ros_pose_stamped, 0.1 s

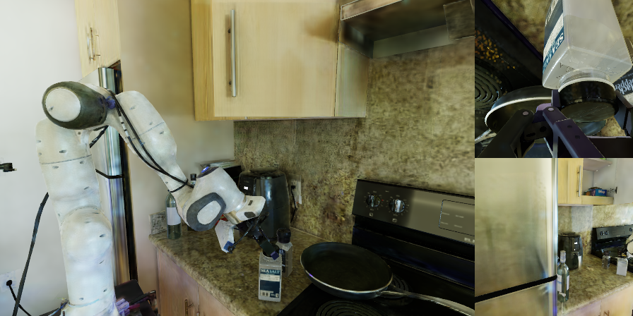R 478 -245 155, 53 -23 -81, 43 90 2, 54. Camera -46 -736 565, 61 78 -14, 79 -62 -1
pose: {position: {x: 0.4781, y: -0.2451, z: 0.1546}, orientation: {x: 0.212, y: 0.928, z: -0.057, w: 0.300}}
gripper: {position: 0.0543}

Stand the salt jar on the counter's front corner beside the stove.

pose: {position: {x: 0.4914, y: -0.2578, z: 0.1535}, orientation: {x: 0.214, y: 0.927, z: -0.069, w: 0.300}}
gripper: {position: 0.0140}
